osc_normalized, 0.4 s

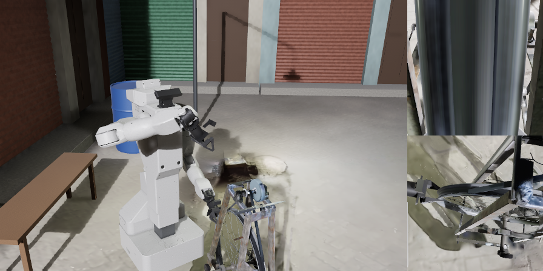R 636 -48 1163, 4 56 -83, 100 -7 0, 89. L 511 131 577, 90 -19 -38, -20 -98 1, 40. Base. Head 0 41. Camera 2042 -987 1840, -79 51 -34, 55 84 0

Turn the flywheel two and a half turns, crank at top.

[0.000, 0.000, 0.000, 0.000, 0.000, 0.000, -1.00, 0.126, -0.023, 0.272, 0.090, 0.372, -0.009, 0.27, 0.000, 0.000, 0.000, 0.000, 0.000]
